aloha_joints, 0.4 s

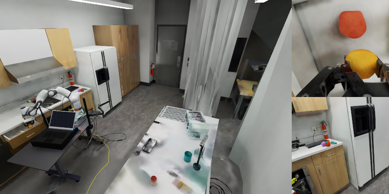R joints 116 51 18 -88 -19 138 79, 539 477 104, 3 6 -100, 45 89 7, 42. Camera -1600 1720 1543, 19 -86 -48, -98 -21 0
[2.021, 0.883, 0.319, -1.529, -0.327, 2.414, 1.374, 0.48]

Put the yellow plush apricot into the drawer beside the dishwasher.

[2.039, 0.981, 0.298, -1.435, -0.328, 2.420, 1.373, 0.03]
